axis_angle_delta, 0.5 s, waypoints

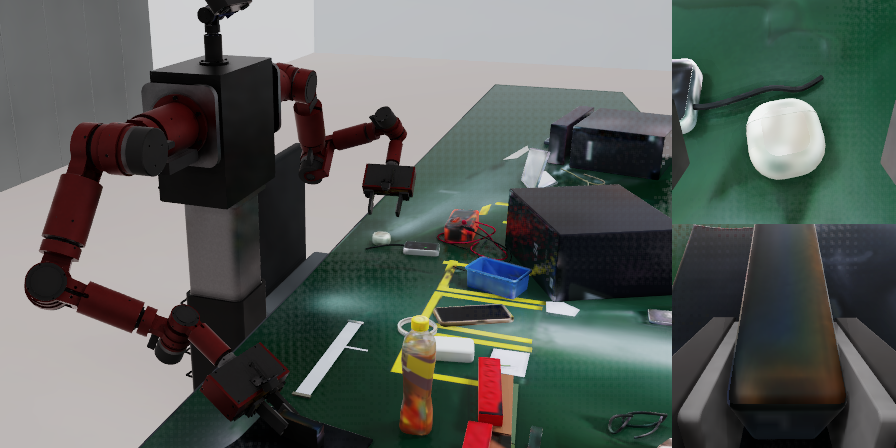R 433 -601 33, 84 -21 -50, -24 -97 -1, 24. L 316 408 95, 8 -76 -64, -99 -11 0, 72. Camera 943 -1741 866, -32 88 -34, 94 34 0

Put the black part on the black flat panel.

right position: 0.0 0.1 -0.1; rotation: 0.00 0.07 -1.00 0.5; gripper: 4.8
left position: 0.1 -0.9 -2.1; rotation: 0.12 -0.05 0.99 1.4; gripper: 7.7
